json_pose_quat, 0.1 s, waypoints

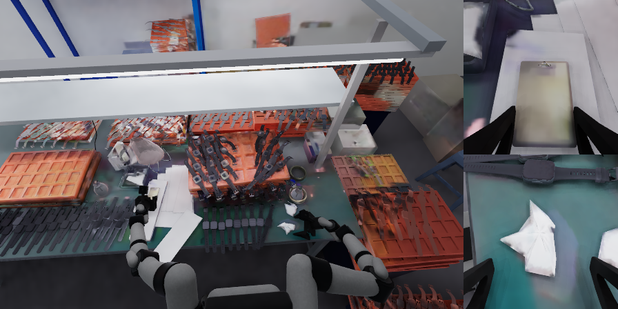R 387 -310 29, 20 74 -64, 97 -26 -1, 89. L 593 458 35, 81 -10 -57, -13 -99 -1, 53. Camera -47 31 1179, 63 -3 -78, -6 -100 -1
{"right": {"position": [0.387, -0.310, 0.029], "rotation": [0.260, -0.720, -0.550, -0.334], "gripper": 0.089}, "left": {"position": [0.593, 0.458, 0.035], "rotation": [0.027, 0.885, -0.059, 0.461], "gripper": 0.053}}

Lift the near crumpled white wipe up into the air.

{"right": {"position": [0.386, -0.310, 0.029], "rotation": [0.258, -0.721, -0.549, -0.334], "gripper": 0.090}, "left": {"position": [0.593, 0.457, 0.026], "rotation": [0.029, 0.887, -0.060, 0.457], "gripper": 0.049}}
